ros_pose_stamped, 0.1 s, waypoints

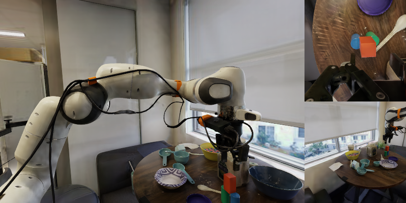R 647 -209 162, -1 0 -100, 27 96 0, 59. Camera 166 -554 439, 44 89 -7, 89 -45 -3
pose: {position: {x: 0.6469, y: -0.2087, z: 0.1619}, orientation: {x: -0.137, y: -0.991, z: 0.000, w: 0.004}}
gripper: {position: 0.0592}

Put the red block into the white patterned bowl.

pose: {position: {x: 0.6457, y: -0.2087, z: 0.1410}, orientation: {x: -0.136, y: -0.991, z: -0.002, w: 0.002}}
gripper: {position: 0.0586}
